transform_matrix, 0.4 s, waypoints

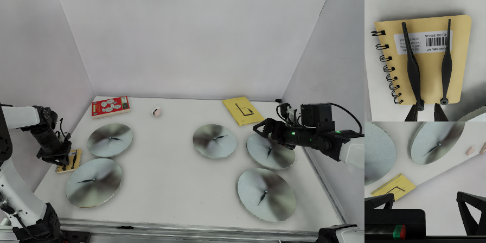R 343 -276 184, 65 45 -61, -9 85 52, 96. L 272 503 41, -3 -1 -100, 19 -98 0, 20. Camera -148 9 691, 73 3 -69, 5 -100 1
right matrix: -0.750 -0.091 0.655 0.343 0.286 0.848 0.446 -0.276 -0.596 0.522 -0.610 0.184; gripper: 0.096
left matrix: 0.981 0.190 -0.028 0.272 0.190 -0.982 -0.007 0.503 -0.029 0.002 -1.000 0.041; gripper: 0.020

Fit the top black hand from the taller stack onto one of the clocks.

left matrix: 0.982 0.186 -0.023 0.264 0.185 -0.983 -0.004 0.508 -0.024 0.000 -1.000 0.043; gripper: 0.019
